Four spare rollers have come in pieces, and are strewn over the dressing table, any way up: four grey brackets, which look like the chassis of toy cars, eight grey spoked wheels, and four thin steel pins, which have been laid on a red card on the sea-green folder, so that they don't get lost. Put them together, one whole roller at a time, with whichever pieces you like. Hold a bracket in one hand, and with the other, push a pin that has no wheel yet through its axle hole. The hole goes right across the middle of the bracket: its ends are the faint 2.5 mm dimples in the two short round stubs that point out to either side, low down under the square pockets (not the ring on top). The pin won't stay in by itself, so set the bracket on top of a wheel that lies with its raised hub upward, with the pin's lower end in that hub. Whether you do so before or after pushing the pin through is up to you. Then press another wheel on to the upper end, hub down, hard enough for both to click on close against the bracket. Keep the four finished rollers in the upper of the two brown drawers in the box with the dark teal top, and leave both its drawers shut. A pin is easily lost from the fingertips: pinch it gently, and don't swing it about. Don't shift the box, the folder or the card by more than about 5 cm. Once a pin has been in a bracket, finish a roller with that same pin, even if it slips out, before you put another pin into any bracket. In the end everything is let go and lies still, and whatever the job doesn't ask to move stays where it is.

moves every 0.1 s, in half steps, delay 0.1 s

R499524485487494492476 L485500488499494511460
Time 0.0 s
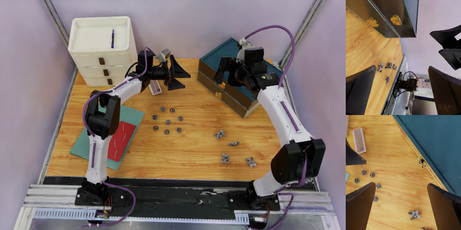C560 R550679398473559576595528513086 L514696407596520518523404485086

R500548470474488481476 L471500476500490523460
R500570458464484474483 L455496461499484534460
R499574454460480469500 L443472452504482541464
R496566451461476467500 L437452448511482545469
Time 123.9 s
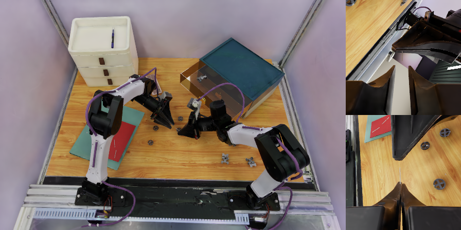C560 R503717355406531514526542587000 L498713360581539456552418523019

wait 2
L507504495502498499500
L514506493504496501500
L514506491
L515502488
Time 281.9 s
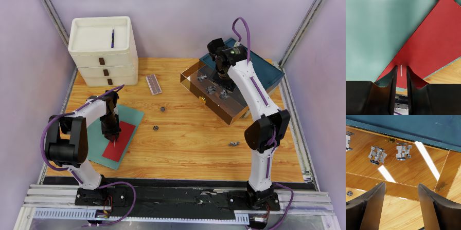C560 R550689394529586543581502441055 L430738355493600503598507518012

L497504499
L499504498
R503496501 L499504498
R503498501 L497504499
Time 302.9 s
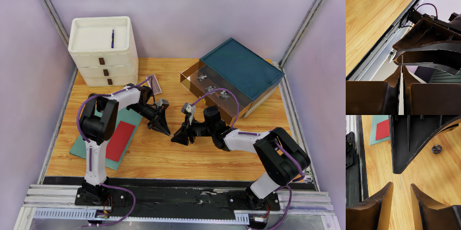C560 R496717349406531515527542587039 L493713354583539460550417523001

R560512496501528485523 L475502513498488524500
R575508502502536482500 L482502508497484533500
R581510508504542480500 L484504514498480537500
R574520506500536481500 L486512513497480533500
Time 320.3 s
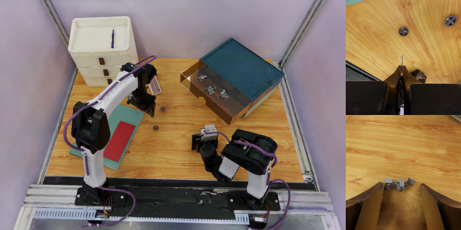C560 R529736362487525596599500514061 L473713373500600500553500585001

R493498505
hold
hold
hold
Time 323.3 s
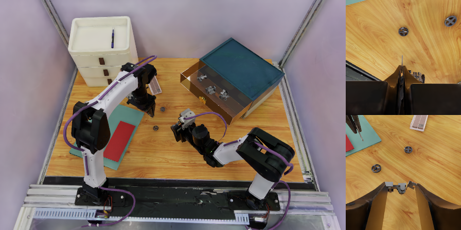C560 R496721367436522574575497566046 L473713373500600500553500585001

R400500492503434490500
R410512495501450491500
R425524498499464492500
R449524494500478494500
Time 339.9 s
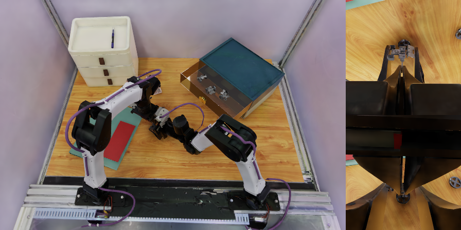C560 R472732372418523552552494585046 L475727371498600503553498585000

R509516501 L508522504
R509518501 L508520504
R509516501 L508520504
R506514500 L505518502
R506508498 L504512501
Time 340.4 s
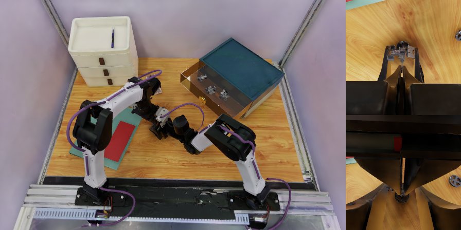C560 R473734373418524552552494585046 L475729371499600503553499585000

R503504497
R502502495
R501504496
R501504496
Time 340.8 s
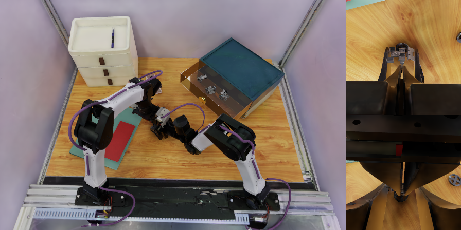C560 R473734373418523552552494585046 L476730372499600502553499585001

R501504497
R501504497
R499504498
R499504498
R499504498
R499504498
R499504498 L500498500500500500514
R499504498 L500498500501500502512
R499504498 L500498500501500502510
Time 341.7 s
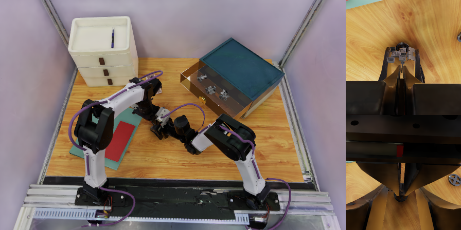C560 R474734373418523552552494585046 L476730370498600501553501585013

R499504496 L499498511
R499504496 L498498511
R499504496 L498498511
R499504496 L498498511
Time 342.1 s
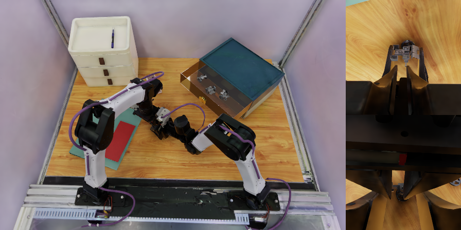C560 R474734373418523552552494585046 L476730370498600501554501584013

R499504496 L498498511
R499504496 L498486511
R499504496 L499474511
R500506500 L494460513
R501508502 L490450514
R501506502 L492454543504500499526
R500506500 L494462570504500499526
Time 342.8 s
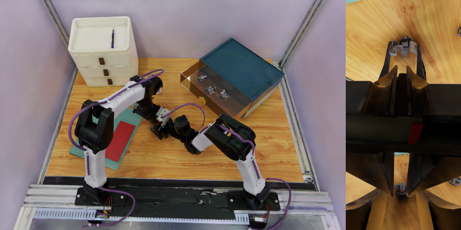C560 R474734373418524552552494585046 L476726371498600501553500585019

R498506501 L496474569504500499519
R498506501 L504496566
R498506501 L510508560496506499500
L522508577497506499500
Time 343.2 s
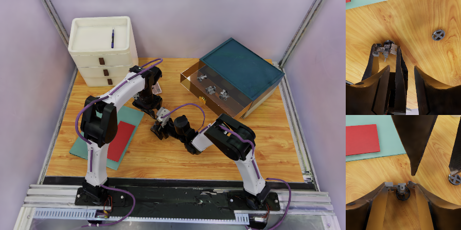C560 R474735373418524552552494585046 L478724383498600502551499586038

L515506562
L508520548
L505528534497504497500
L510530541499504496500
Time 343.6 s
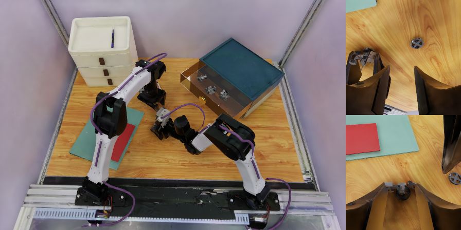C560 R474735373418524552552494585046 L481729392498600501552500586038

L510532541501504496500
L507520532501504496500
L503514520501504496500
L503508514502504495500
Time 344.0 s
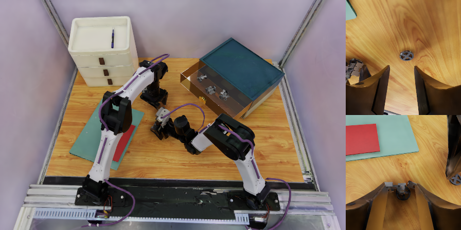C560 R474735373418524552552494585046 L482735397498600500551501586038

L502508512502504495500
L502512512502504495500
L500516513502504495500
L499520511502504495500
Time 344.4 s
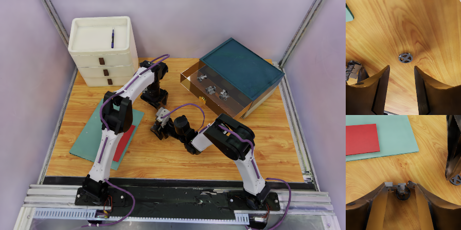C560 R474735373418524552552494585046 L483736397498600500552502586038

L499522509502504495500
L499522509502504495500
L501512510502504495500
L502506512504504494500
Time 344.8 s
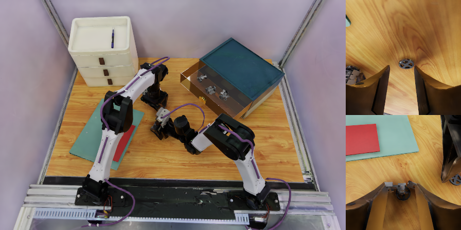C560 R474735373418524552552494585046 L482740397497600499552502586038

L502502512504504494500
L501502510502504495500
L501500508502504495500
L499500509502504495500
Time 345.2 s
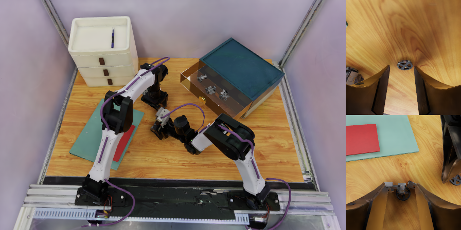C560 R474735373418524552552494585046 L483740397498600499552501585038

L499500509502504495500
L500500506
hold
hold
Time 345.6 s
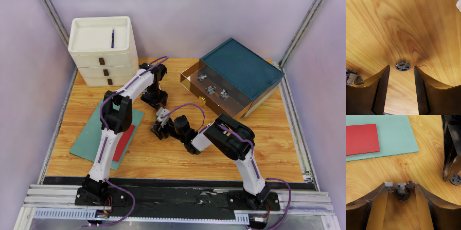C560 R474735373418524552552494585046 L482740398500600501553499585038

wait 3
L500502500
L499506503
L499506503
L499504503
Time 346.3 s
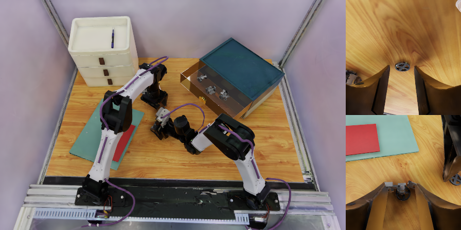C560 R474735373418524552552494585046 L482740398501600501553499585038

L498506501
L498504501
L498504501
L498504501
L498504501
L498504501
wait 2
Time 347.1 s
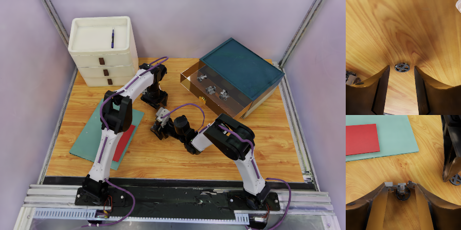C560 R474735373418524552552494585046 L482741398500600500553499585038

hold
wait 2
L499498503500500500494
L499498503500500500494
L500498500500500500488
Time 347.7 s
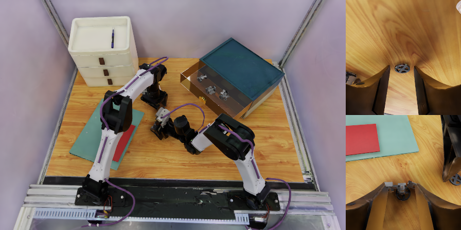C560 R473735373418524552552494585046 L482741398500600500553500585033

L501498502500500500488
L501498502500500500488
L503498501500500500488
L501498502500500500494
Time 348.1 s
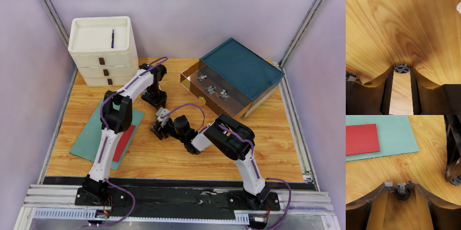C560 R473735373418524552552494585046 L482741399500600500553499585024

L501498502502500499494
L500476500500500500494
L500456500500500500504
L496420489
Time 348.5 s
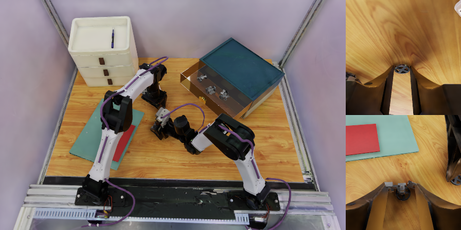C560 R473735373418524552552494585046 L483739399501600501553499585024

L491394474
L477410440
L468416420
L468424414
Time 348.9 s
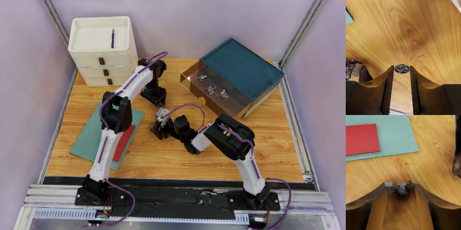C560 R473735373418524552552494585046 L480733393498600496553504584024

L473430422509500497500
L481444439515500495500
L484464442513500495500
L489472457511498496500
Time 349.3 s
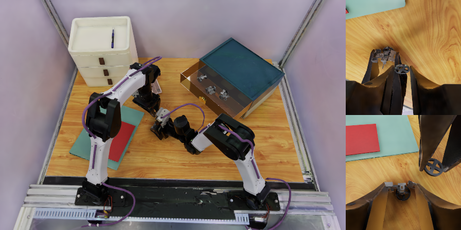C560 R474735373418524552552494585046 L474727380498600495553505584024

L498476469513498495500
L504480473513498495500
L505482471511498496500
L508478474509498497500
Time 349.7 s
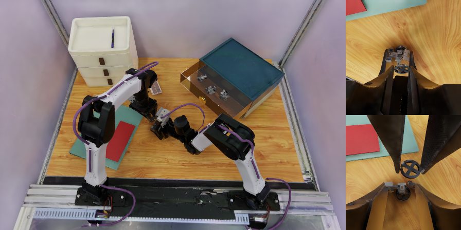C560 R474735373418524552552494585046 L472727375498600496553504584024

L511476482509498497500
L514480487509498497500
L516486486509498497500
L518490485509498497500
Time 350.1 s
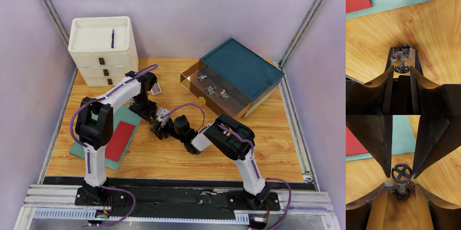C560 R474735373418524552552494585046 L472728374498600497553503584024

L522490484508498497500
L519490483505500496500
L519488481
L516488480
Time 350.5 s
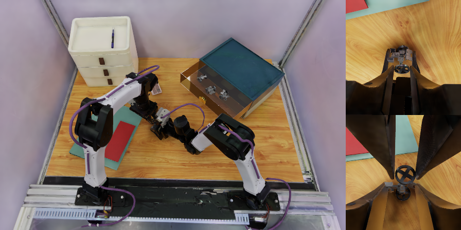C560 R474735373418524552552494585046 L473728375498600501553500585024

L516486478
L516486478
L516486478
L514486478
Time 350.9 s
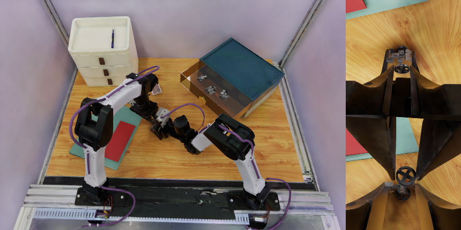C560 R474735373418524552552494585046 L473728375498600502553499585024

L512486481
L513486483
L511488483496502495500
L511488483496502495500
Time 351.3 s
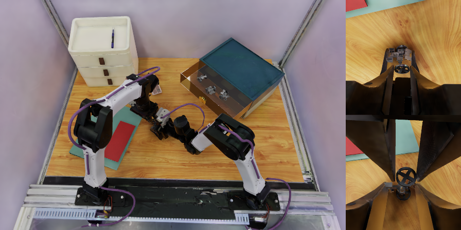C560 R473735373418524551551494586045 L475726372500600502553498585024

L506496487
L486510507
L476514521503494508500
L477514525505494507500
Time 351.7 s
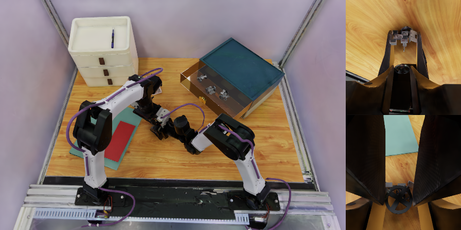C560 R473735373418524551551494586046 L478725369503600498555499583024

L479512524505494507500
L486512520505496507500
L494512513504500505500
L501510508
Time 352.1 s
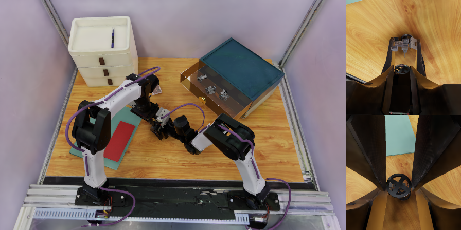C560 R473735373418524551551494586046 L475725370501600500553500585024

L502508506
L504506505
L505502502
L505498502
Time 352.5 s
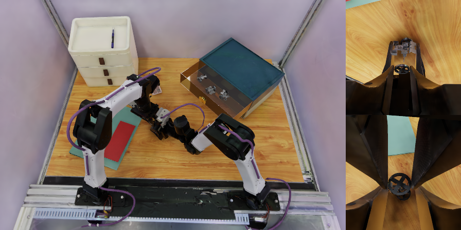C560 R473735373418524551551494586046 L475727371499600500553500585024

L504496501
L504496501
L503496501
L503496501
L503496501
L503496501
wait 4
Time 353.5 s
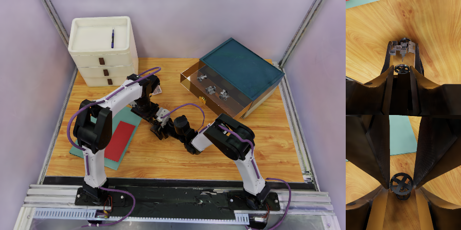C560 R473735373418524551552494585046 L475726372500600501553500585024

hold
R503498501 L501500504
R503498503 L501502510
R504498505 L501508510
R505498507 L500516506
R505498507 L496516501
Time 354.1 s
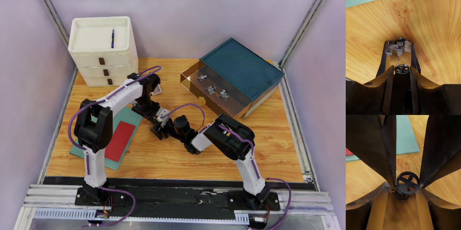C560 R473735373418524551552494585046 L476726373500600501553499585024

R505498507 L496512501
R505498507 L496510499
R505498507 L496508499
R504498505 L496508499
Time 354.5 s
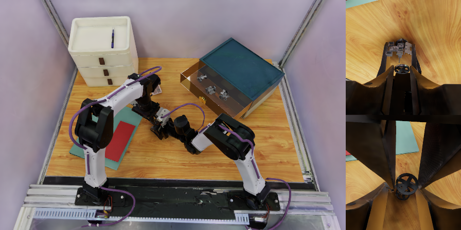C560 R474735373418524551552494585046 L476727373500600501553499585024

L496508499
L496508499
L495508498
L497508497
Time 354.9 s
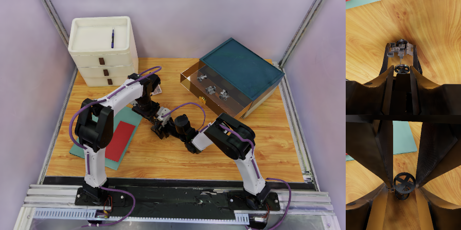C560 R474735374418524551552494585046 L475727374500600501553499585024

L498506494
L498504494
L498504494
hold
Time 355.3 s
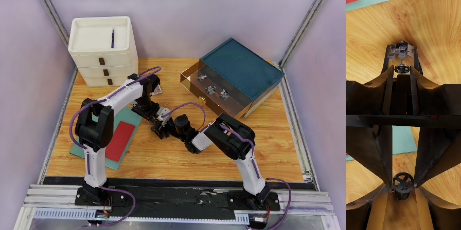C560 R474735374418524551552494585046 L475728373500600501554499584024

hold
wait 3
L500502500
L500508500
L502510499
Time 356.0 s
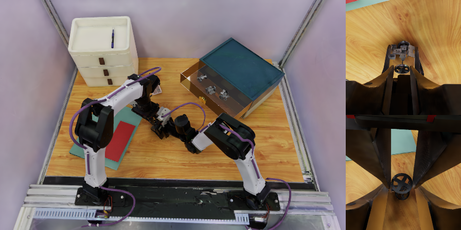C560 R474735374418524551552494585046 L475728373500600500554500584024

L503512501
L501514502
L501516502
L501520502
